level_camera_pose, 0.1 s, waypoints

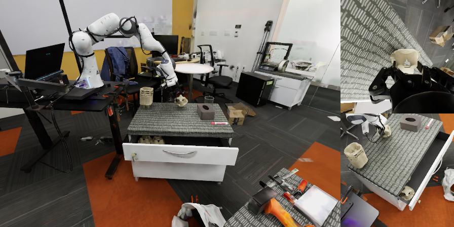R 83 504 1222, 36 92 11, 73 -36 58, 72. Camera 598, 0 47 88, 100 0 0
R521626555536592511573464558072

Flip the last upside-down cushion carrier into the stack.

R511614556528591531583461540071
